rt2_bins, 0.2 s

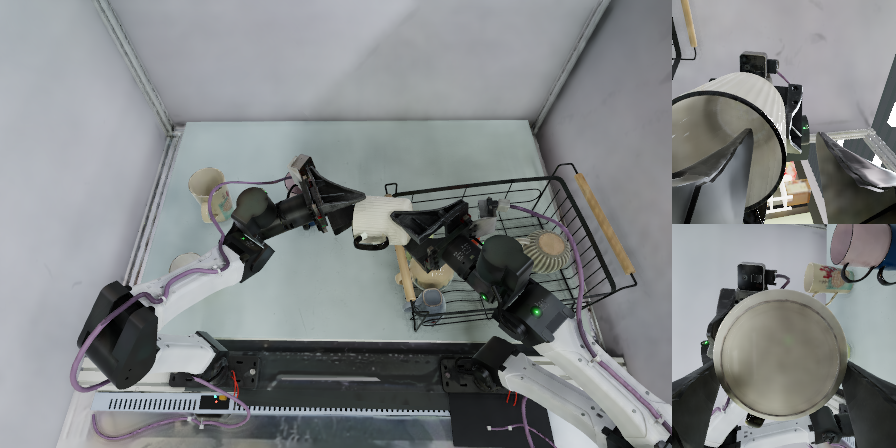R 198 -98 320, 79 60 -12, 3 -23 -97, 85. L 234 -18 347, 32 -93 18, 6 20 98, 45. Camera -174 -3 966, 51 4 -86, 2 -100 -3

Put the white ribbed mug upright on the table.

0 128 128 127 127 128 128 56 128 128 127 128 128 128 253
